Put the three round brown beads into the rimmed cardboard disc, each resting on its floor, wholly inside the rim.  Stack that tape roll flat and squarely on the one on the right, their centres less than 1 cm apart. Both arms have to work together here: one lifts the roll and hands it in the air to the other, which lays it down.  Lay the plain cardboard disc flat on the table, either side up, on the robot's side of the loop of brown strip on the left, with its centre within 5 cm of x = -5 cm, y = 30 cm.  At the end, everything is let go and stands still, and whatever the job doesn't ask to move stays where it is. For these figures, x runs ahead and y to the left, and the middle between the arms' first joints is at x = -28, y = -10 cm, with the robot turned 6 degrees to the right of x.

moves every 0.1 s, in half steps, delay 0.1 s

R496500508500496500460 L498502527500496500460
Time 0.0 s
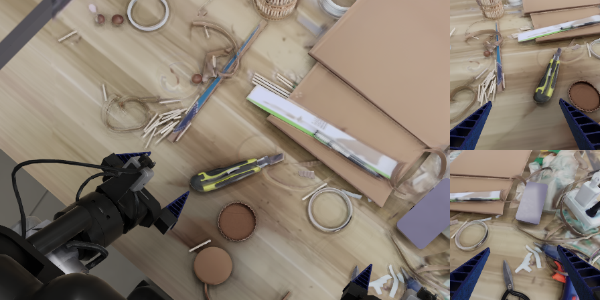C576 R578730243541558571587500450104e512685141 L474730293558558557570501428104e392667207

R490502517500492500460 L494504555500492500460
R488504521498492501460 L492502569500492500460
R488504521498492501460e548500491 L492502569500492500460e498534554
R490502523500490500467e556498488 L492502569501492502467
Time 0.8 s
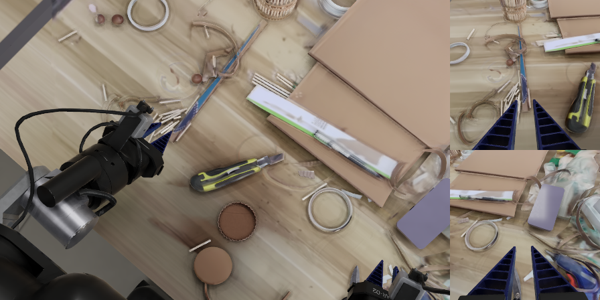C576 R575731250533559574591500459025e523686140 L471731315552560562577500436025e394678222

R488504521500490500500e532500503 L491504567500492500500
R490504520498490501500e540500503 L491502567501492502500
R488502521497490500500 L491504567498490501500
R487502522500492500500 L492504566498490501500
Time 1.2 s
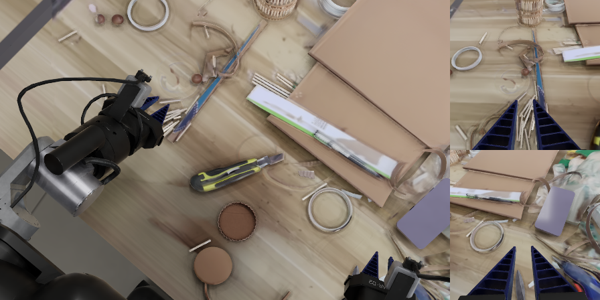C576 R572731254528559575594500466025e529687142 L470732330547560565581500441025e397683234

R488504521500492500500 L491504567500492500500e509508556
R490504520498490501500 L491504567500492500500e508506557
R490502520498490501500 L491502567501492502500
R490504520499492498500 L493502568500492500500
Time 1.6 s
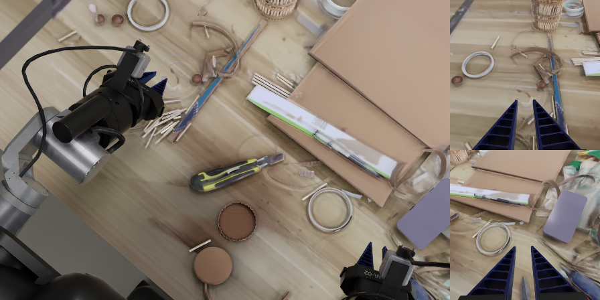C576 R570732259523560577596500471025e533687144 L468733344543560567584500446025e400685245

R488504521497490500500 L491504567498490501500
R488504521498490501500 L491506567498490501500
R491502522500492500500 L492508566500492500500
R490504520500492500500 L492512566500492500500
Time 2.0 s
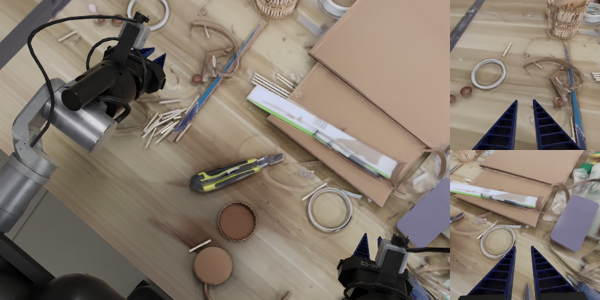C576 R568732263518560578597500478025e537688147 L467734358539561569587500451025e404686255

R488504521498490501500 L491516564498490501500
R492504519498492501500 L492516559498492501500
R492502516499494498500 L492516549500492500500
R492502513499494498500 L493514540500494500500
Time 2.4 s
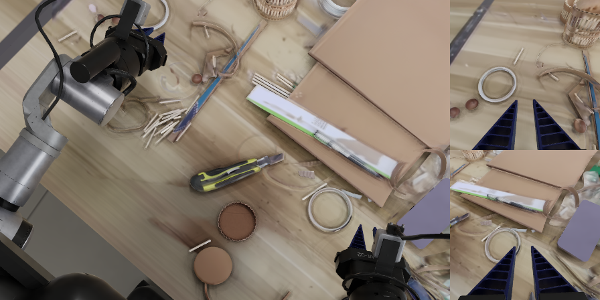C576 R566733267513561578599500483025e540688150 L465737370534561571590500456025e409686264

R496502508 L497510522
R496502505 L496508518
R496504505498496501500 L496510518500496500500
R495502506 L498508517
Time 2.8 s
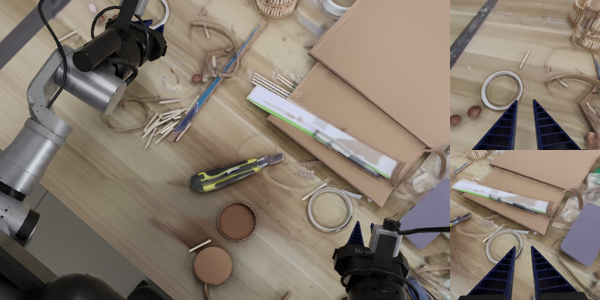C576 R565733269512561578599500485025e541688152 L464739375533561572591500459025e412686268

R498502504 L501508514
R498502504 L498506511
R498502504500498500500 L497504510498498501500
R496502505 L499506508
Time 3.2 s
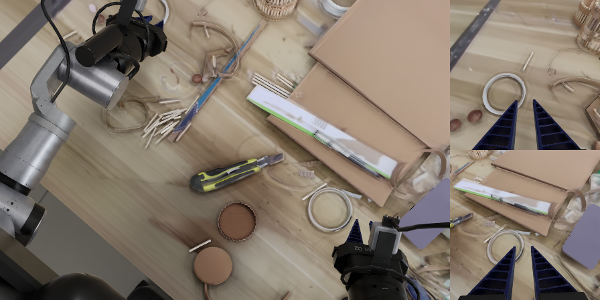C576 R565733270510561578599500487025e542688153 L464740378532561572592500460025e414686270

R498500504 L500504510
R498500504500496500500 L498506511
L500504507
hold
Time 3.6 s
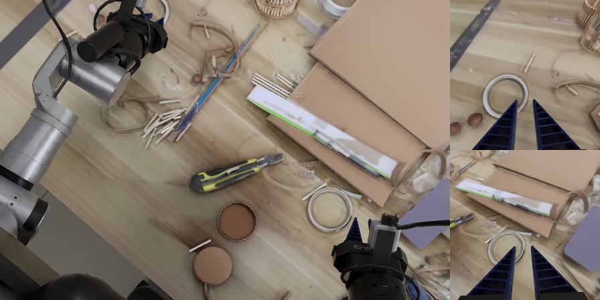C576 R565733270509561578599500488025e543688153 L464741380531562572592500461025e415685271

hold
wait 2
L505514514
L512528526
L509520518
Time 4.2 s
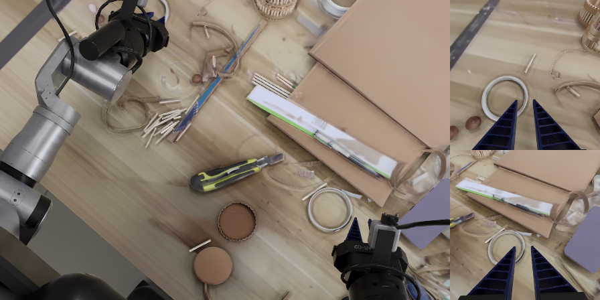C576 R565733270509561578599500489025e544688153 L465743382531562572592500460025e416685273

L505520514
L508522517
L506522515
L503520508
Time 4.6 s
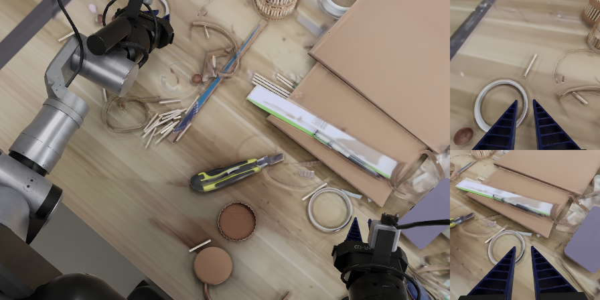C576 R565733270509561578599500489025e544688153 L467747385531562572592500460025e420684277

L500518503
L500516500
L503510500
L503510498
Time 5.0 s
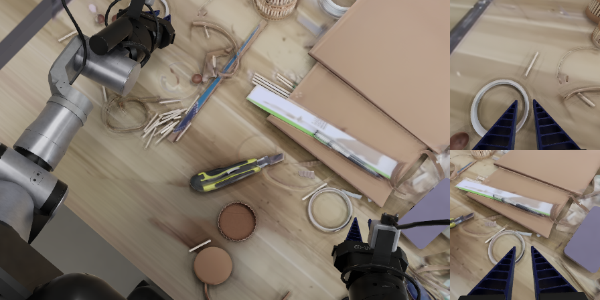C576 R565733270509561578599500489025e544688153 L467750387531562572592500461025e422683279

L503510498
L502512496
L502512499
L503512498
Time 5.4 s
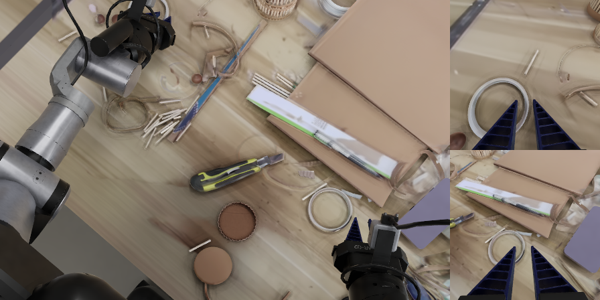C576 R565733270509561578599500489025e544688153 L467752387531562572592500461025e423683279

L502508499500498500475
L502504499500498500475
L502500499499498498490
hold
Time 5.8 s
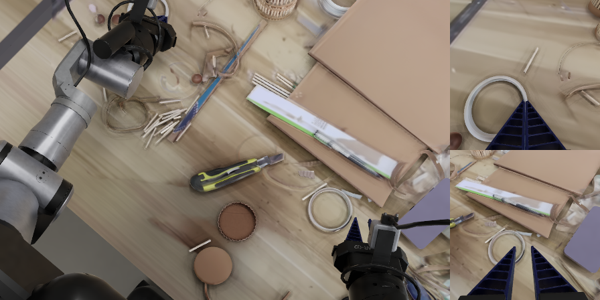C576 R565733270509561578599500489025e544688153 L467754386530562573592500461003e424684279

hold
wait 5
R488498511500496500500 L500472500
R478496524500490500500 L500444500
R473494530500488500500 L503428498
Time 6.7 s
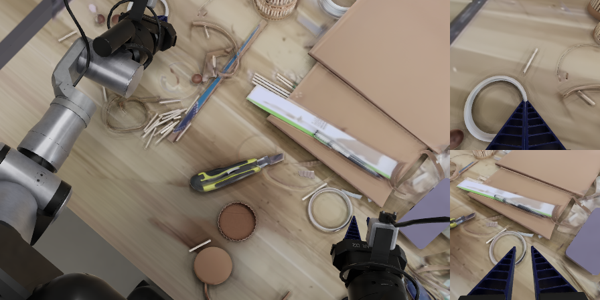C576 R563733272507561579600500491025e544688154 L467750386530563572592499462003e423684278

R476496528500488500500 L506430491
R475496529500488500500 L515442474503508500498
R476496528500488500500 L524452462503516500498
R473494528500488500500 L527472450500524500498
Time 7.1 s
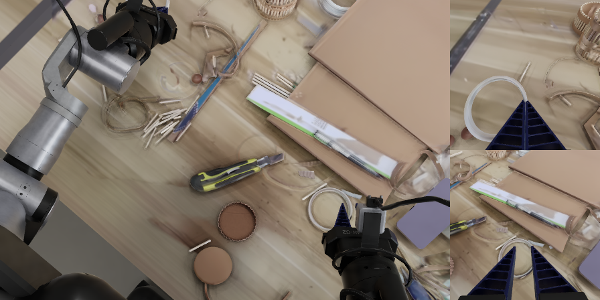C576 R558732278500561579600500500025e547689159 L470737382533562571591500459003e417684275

R475496529500488500500 L531482444500530500498
R473494530500488500500 L530492440501528502498
R476494528500488500500 L533496440501524502498
R473494528500488500500 L534500439500524500498
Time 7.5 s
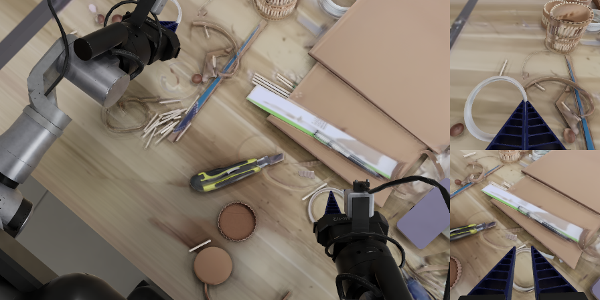C576 R553731284493561579600500509025e550688165 L476734370546562564581499442003e409682272

R476496528500488500500 L533500440501524502498
R473496530500488500500 L533500440501524502498
R475496529500488500500 L534498439500524500498
R473494528498488501500 L531500439500524500498
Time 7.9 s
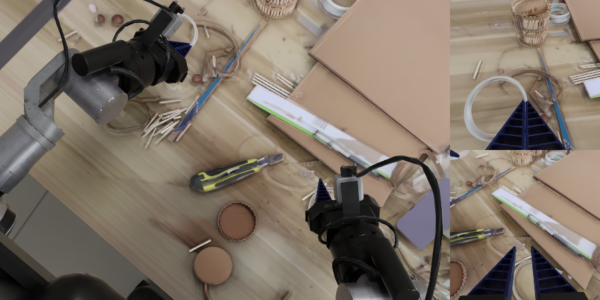C576 R547730290486561578598500518025e553688172 L484734358556562555570500429003e404681269

R476496528500488500500 L531500439500524500498
R475494529500488500500 L531500439500524500498
R473496528500488500500 L534500439501524502498
R475494529500488500500 L534502439501524502498
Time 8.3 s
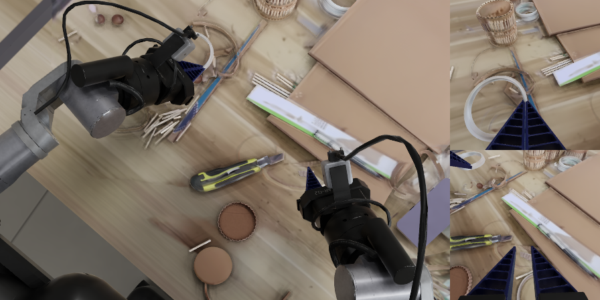C576 R542729296479561576596500527025e555687178 L491733345565561545557500418003e400679268

R475496529500490500500 L533500437500524500498
R475494529500488500500 L531500439500524500498
R473496528498488501500 L531500439500524500498
R476496528500488500500 L531500439498524501498
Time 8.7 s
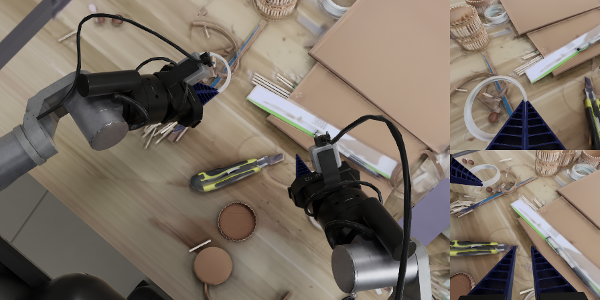C576 R537728302472561574594500535025e556685186 L498733333572561533542500409003e398677269

R473496528500488500500 L533500437498524501498
R475496529500488500500 L534498439500524500498
R475494529500488500500 L534500439500524500498
R485498516500494500500 L519500466500514500498
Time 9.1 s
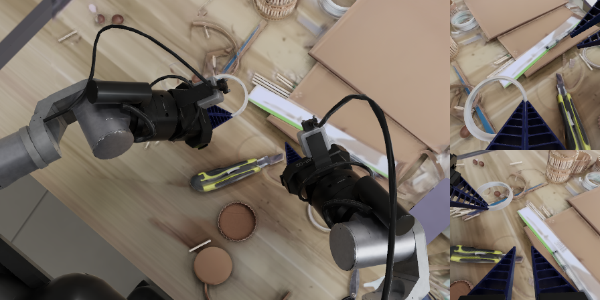C576 R532727308466561571590500544025e556683193 L505733320576562520525499403003e397676271

R486498515500494500500 L516500468500514500498
R483498518500492500500e512482523 L519500463501516502498
R483494518500494500500e514480525 L519498463501514502498
R493500508 L512498479500508500498
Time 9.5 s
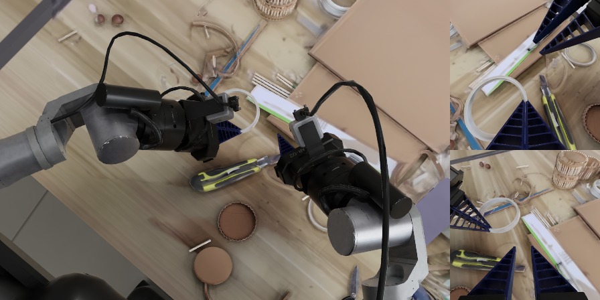C576 R528726311462561569588500548025e557681198 L509733312578562512515500401004e398675273

R493500508500496500500 L510500483500508500498
R492498509 L510502480500508500498
R490498510500496500500 L508502481500508500498
R490500507 L508502484500506500498
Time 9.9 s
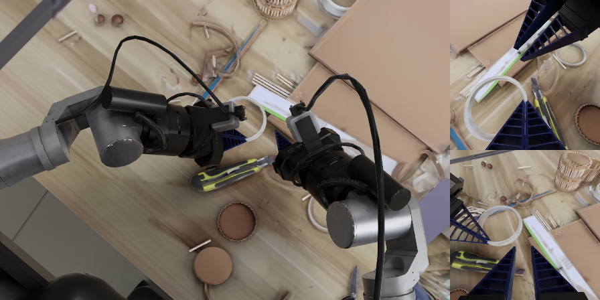C576 R527726313460561568586499550025e558679200 L511733308578562507510500400004e399675274

R494498505 L506502488501506502498
R494498505498498501500e512488509 L506502488
R495500506e513486510 L506500488500504500498
R499500506500498500500 L506500488
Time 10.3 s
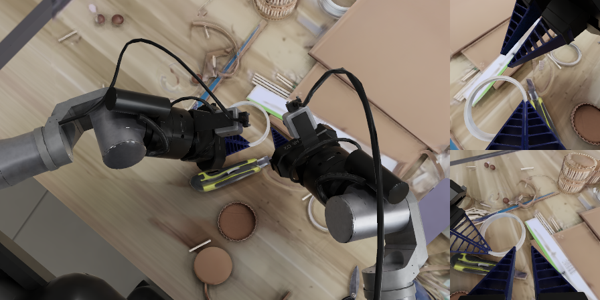C576 R525726314459561567586500552025e559678202 L512733306578562505506500400004e400675274

R495500504 L506500488500504500498
L504500492
L502500496
hold
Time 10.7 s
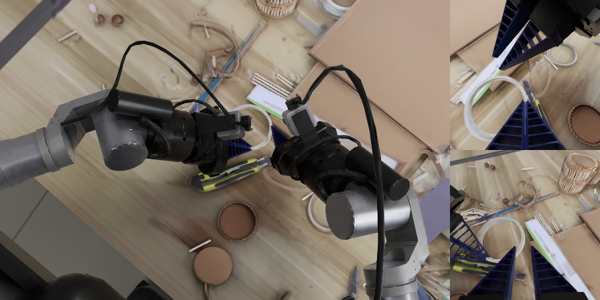C576 R525726315458561567585500552025e559677204 L513733305578562504505500400004e400676274

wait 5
R493510510
R486520521
R487520520
R494518515
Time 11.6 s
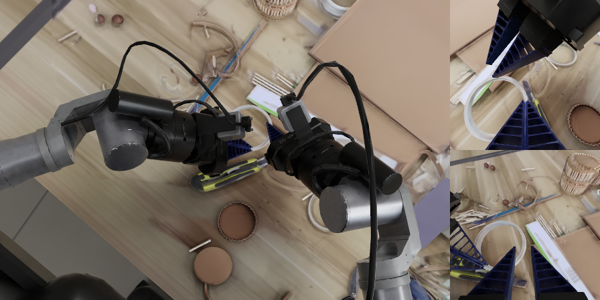C576 R523728318458561567585500552025e557677206 L513733304578562503504500400004e400676274

R494516512e502488516
R494514509e505488514
R501510504
R500508503
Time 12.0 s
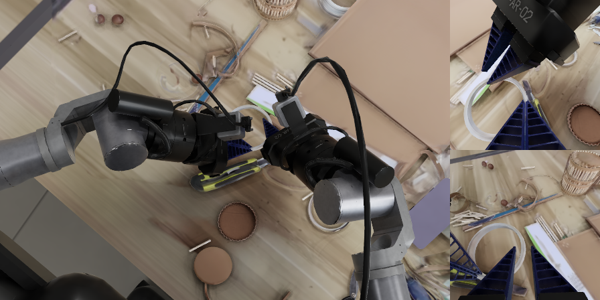C576 R522731320458561567585500552025e556675209 L513733304578562503504500400004e400676274

R495508504
R497508502
R497508502e506490508
R497508502e509488508
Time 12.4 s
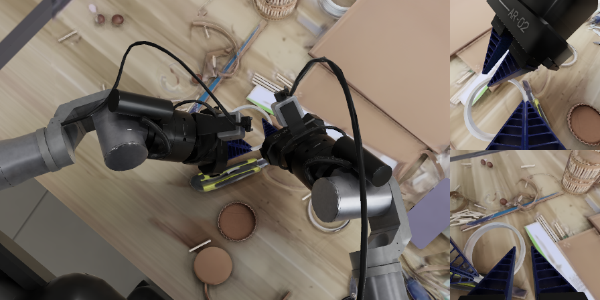C576 R521732321458561567585501552025e556675210 L513733304578562503504500400004e400676274

R503508500500498497476
R502504499499498498476
R503500500500500500490
hold
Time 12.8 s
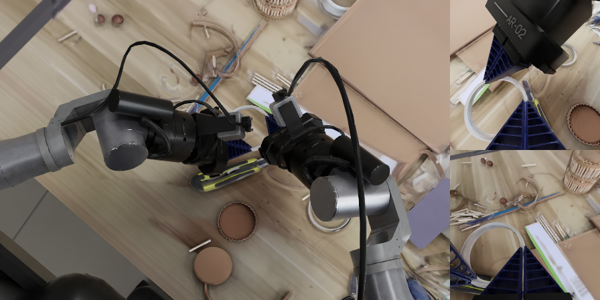C576 R521733321458562567585500553004e557674211 L513733304578562503504500400003e400676275

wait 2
L500500500500502500522
L500500500500502500522
L498500501500500500514
hold
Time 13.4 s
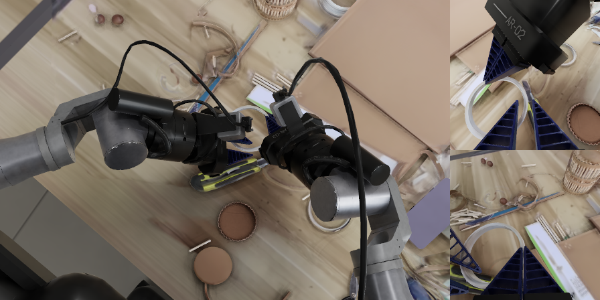C576 R521733321458561567585500553004e557674211 L513733304578562503503500400023e400675275

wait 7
L487478502
L474456505
R518502481500508500497 L471472522498492501500
R538504461500514500497 L472500536498486504500
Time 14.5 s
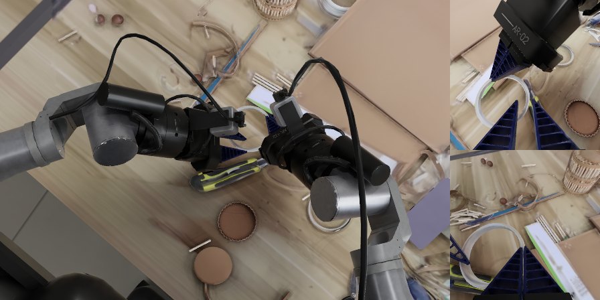C576 R522733321459561568586500552004e557674209 L510728305578562503505500400024e397672275

R544506452500516500497 L471516542496476508515
R542502456500516500497 L473518543496466511515
R541502454500516500497 L476518541494466509508
R542502453500516500497 L477520545493468508500
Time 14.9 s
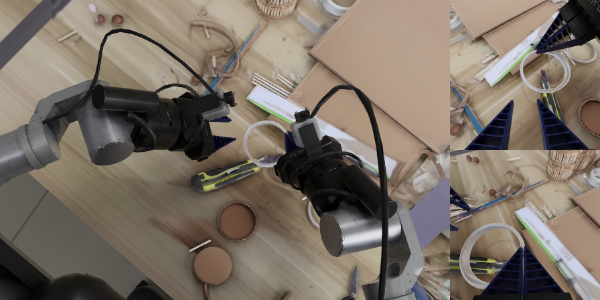C576 R532734312468561572591500541004e562678197 L504731314572567516524498403038e396674272

R542504453500516500497 L471524552494468509500
R543504455500516500497 L471526552496468508500
R543504455500516500497 L473524553496468508500
R545504453500516500497 L471526552494466509500
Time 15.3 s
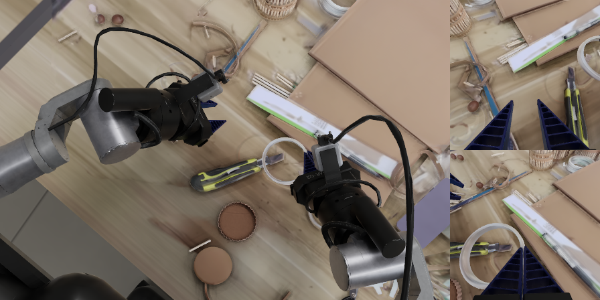C576 R541735302477561575596500529004e564680185 L497736325562572530547497412038e400679269

R543504455500516500497 L471522555494466509500
R543506455500518500497 L471524552494468509500
R543510455500518500497 L470522553494468509500
R545514453500516500497 L467522550494468509500
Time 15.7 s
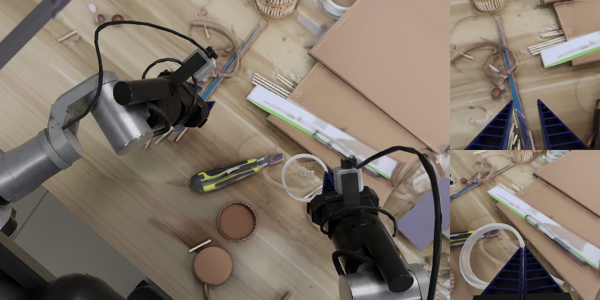C576 R551736292487561578599500517004e563682174 L491741336548578541567498426038e406682269

R538512464500514500497 L467522553496468508500
R528512474500512500497 L469522549496470508500
R513506488500506500497 L482512529496482505500
R514510485500506500497 L494504509498494501500
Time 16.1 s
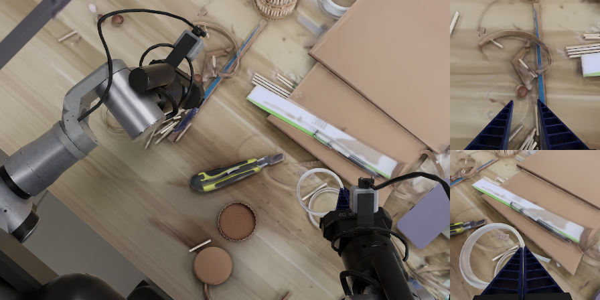C576 R558739286494561579600500508004e561683166 L484745346534582547581500442038e412685271

R521512482500508500497 L501502502
R522516476498510501497 L500500500
R520512483500508500497
R515510486500506500497
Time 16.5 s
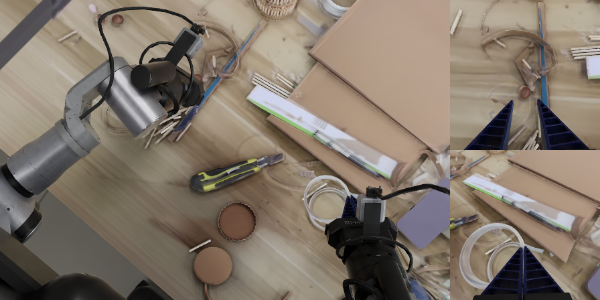C576 R561741282498561579600500502004e560683163 L483746346533582547582500443038e413685271

R510506493
R508506494
R510508493499504498497
R510510490
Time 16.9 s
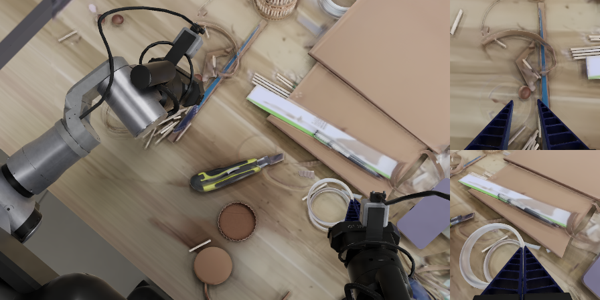C576 R563742280500561579600500500004e559683161 L483746346533582547582500443038e413685271

R504508492
R507506492500504500497
R508508491
R504506495
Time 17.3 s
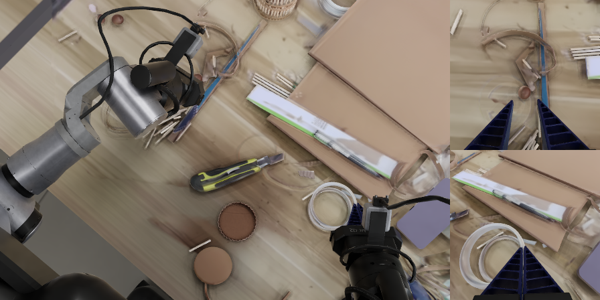C576 R565743279502561579600500498004e558683160 L483746346533582547582500443038e413685271

R502504499
R503504498
hold
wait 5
R500518500 L504504505500516500500
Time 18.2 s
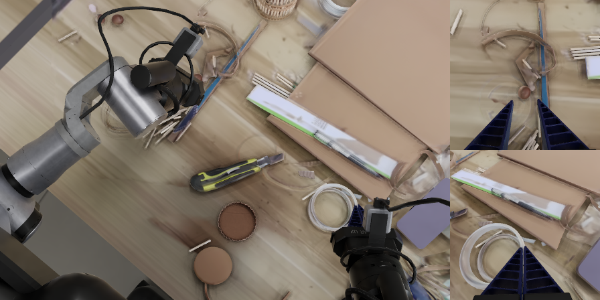C576 R565744278502561579600500497004e558684160 L483746346533582547582500443038e413684272

R500536500 L506506508500530500500
R497540500 L498506514501534502500
R496532501 L500508510500536500500
R497516502 L500510513501528502500
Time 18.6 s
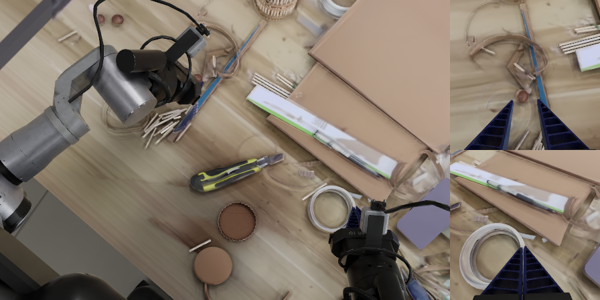C576 R566750278503561579600499497004e557684161 L485746347543582539568499426038e410681276

R498506501 L500514513500520503500
L500518507498510501500
L496518508
L500518500
